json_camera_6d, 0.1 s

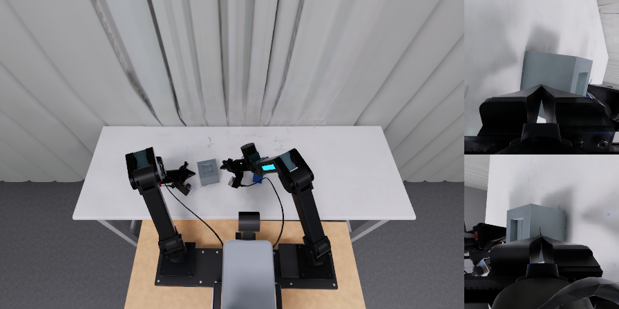R -44 61 1204, -79 13 60, 61 27 75, 0. L -185 91 1211, 72 -4 69, 50 -65 -57, 0. Camera 1132, 0 -53 -85
{"right": {"position": [-0.044, 0.061, 1.204], "rotation": [0.063, -0.955, 0.291, 0.611, 0.267, 0.745], "gripper": 0.000}, "left": {"position": [-0.185, 0.091, 1.211], "rotation": [-0.475, -0.756, 0.450, 0.502, -0.653, -0.567], "gripper": 0.000}}

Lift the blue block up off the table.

{"right": {"position": [-0.032, 0.044, 1.175], "rotation": [0.182, -0.886, 0.426, 0.622, 0.439, 0.648], "gripper": 0.000}, "left": {"position": [-0.184, 0.090, 1.209], "rotation": [-0.649, -0.381, 0.659, 0.232, -0.924, -0.306], "gripper": 0.000}}
